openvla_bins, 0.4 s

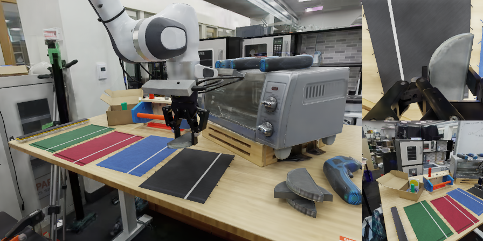R 14 55 656, 4 96 27, -83 -12 54, 49. Camera 305, -5 -96 -28

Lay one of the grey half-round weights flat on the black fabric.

125 146 140 127 115 124 28
